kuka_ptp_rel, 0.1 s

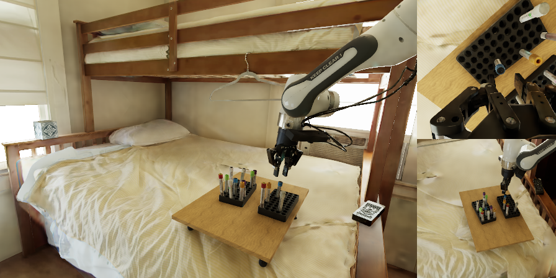R joints -27 8 12 -123 2 135 12, 556 -136 325, 7 5 -100, 47 88 8, 34. Camera 194 599 617, 69 -69 -22, -70 -71 3

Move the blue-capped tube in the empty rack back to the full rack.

PTP_REL {A1 0.06, A2 0.97, A3 -0.04, A4 -0.32, A5 -0.26, A6 1.31, A7 0.14}
GRIP(34.5)
